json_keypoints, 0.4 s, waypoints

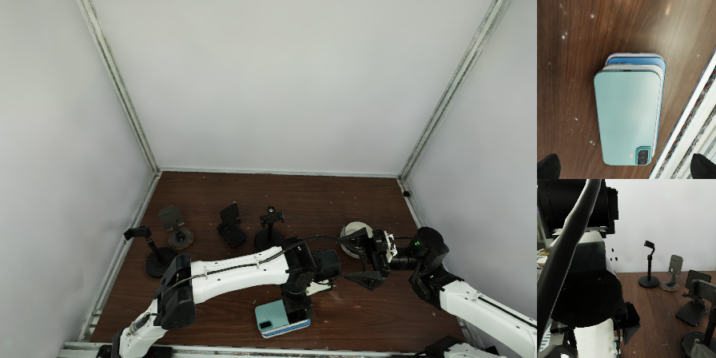R 193 -147 268, -2 100 -1, 100 2 -2, 89. L 136 -23 123, 1 -2 -100, -96 -28 -1, 88. Camera -124 49 876, 69 0 -72, 3 -100 2
{"right": {"points": [194.8, -267.2, 269.5, 138.4, -148.2, 269.2, 246.9, -146.3, 267.0]}, "left": {"points": [134.8, -20.7, 242.9, 84.4, -38.5, 122.6, 188.0, -8.5, 123.2]}}

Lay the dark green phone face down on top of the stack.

{"right": {"points": [193.7, -267.2, 268.8, 138.5, -147.7, 268.8, 246.9, -146.8, 266.5]}, "left": {"points": [133.2, -12.7, 258.9, 81.7, -28.6, 138.7, 186.2, 1.5, 139.1]}}
